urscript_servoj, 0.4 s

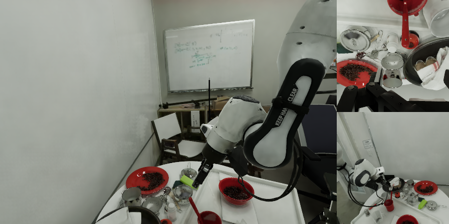R joints 7 28 0 -133 -1 187 1, 617 83 261, 44 7 -89, -14 99 1, 84. Camera 403 565 661, 54 -80 -25, -84 -54 -7
servoj([0.1238, 0.4936, 0.0034, -2.3165, -0.0225, 3.2698, 0.0253])
rq_move(0)

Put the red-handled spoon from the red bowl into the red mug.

servoj([0.1502, 0.4748, -0.0171, -2.3291, -0.0138, 3.2312, 0.0335])
